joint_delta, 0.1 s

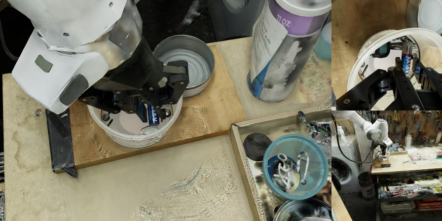R joints -4 15 1 -116 19 141 28, 638 -1 46, 18 19 -96, 69 68 26, 22. Camera 828 -185 562, -30 34 -89, 74 67 0

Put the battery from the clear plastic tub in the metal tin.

R502497502490501512499499
